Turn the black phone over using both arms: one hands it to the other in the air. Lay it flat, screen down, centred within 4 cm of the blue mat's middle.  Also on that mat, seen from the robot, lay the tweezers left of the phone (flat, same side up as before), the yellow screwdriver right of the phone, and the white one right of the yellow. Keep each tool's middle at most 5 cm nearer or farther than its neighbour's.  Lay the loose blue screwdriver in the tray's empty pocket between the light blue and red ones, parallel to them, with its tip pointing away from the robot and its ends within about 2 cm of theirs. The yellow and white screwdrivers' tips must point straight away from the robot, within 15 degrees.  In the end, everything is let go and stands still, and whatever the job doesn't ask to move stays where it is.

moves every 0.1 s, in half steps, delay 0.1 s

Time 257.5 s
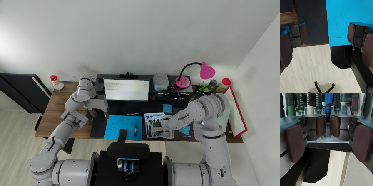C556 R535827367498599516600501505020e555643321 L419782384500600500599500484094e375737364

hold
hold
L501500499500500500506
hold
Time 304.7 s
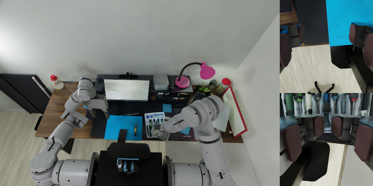C556 R536826362498599516600501504021e547642314 L419782384500600500599500484096e375737364

hold
L500500500500500500507
hold
hold
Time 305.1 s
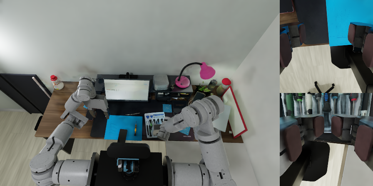C556 R536826362498599516600501504021e547642314 L419782384500600500599500484093e375737364

L500500500500500500505
hold
hold
L500500500500500500505
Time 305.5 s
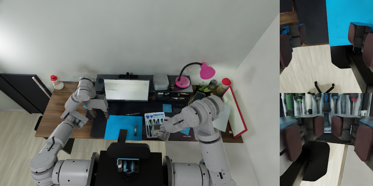C556 R536826362498599516600501504021e547642314 L419782384500600500599500484095e375737364

hold
hold
hold
hold
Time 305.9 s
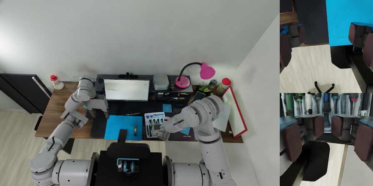C556 R536826362498599516600501504021e547642314 L419782384500600500599500484095e375737364

hold
hold
R499500501
R499498504 L500500500500500500505
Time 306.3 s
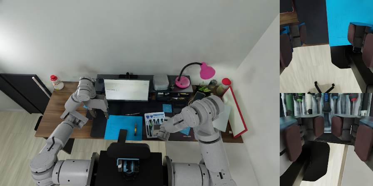C556 R536826362498599516600501504021e547642314 L419782384500600500599500484095e375737364

R499498504
R499498504
R499498504 L500500500500500500506
R500498506
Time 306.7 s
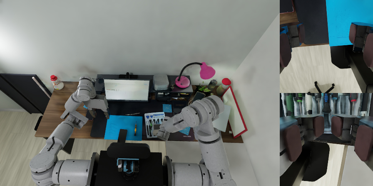C556 R536826362499599516600500504021e547642314 L419782384500600500599500484098e375737364

R500498506
L500500500500500500507
R499500504
R499500504
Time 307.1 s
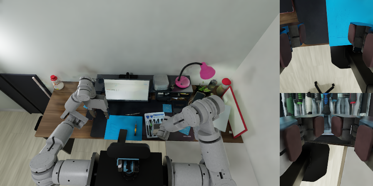C556 R537826363499599516600500504021e548642315 L419782384500600500599500484094e375737364

R499498504 L500500500500500500505
R499498504
R500498506
R500500506
